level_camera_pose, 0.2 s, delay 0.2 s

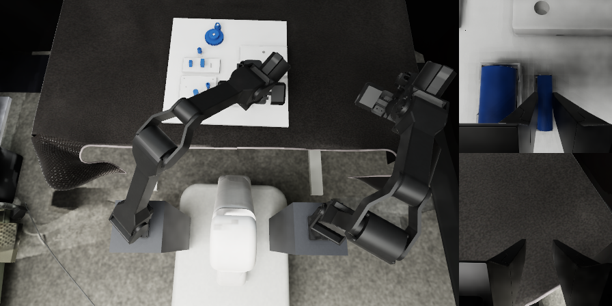R 417 711 341, 26 84 48, 87 0 -49, 26. L 58 804 433, 2 89 45, 100 0 -4, 12. Camera 838, 0 96 29, 100 0 0
R604678335526584548587500451026 L515701358502589545600500496012

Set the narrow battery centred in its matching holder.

L514702358502589545600500497007
